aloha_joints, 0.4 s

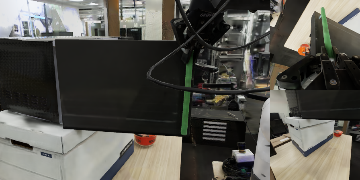R joints -18 -58 35 -121 7 82 64, 275 159 531, 25 -37 -90, 84 55 0, 15. Camera 276 673 589, 23 -94 -26, -97 -24 0
[-0.322, -1.017, 0.618, -2.110, 0.120, 1.438, 1.126, 0.17]

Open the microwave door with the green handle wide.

[-0.323, -1.015, 0.616, -2.114, 0.117, 1.443, 1.126, 0.04]
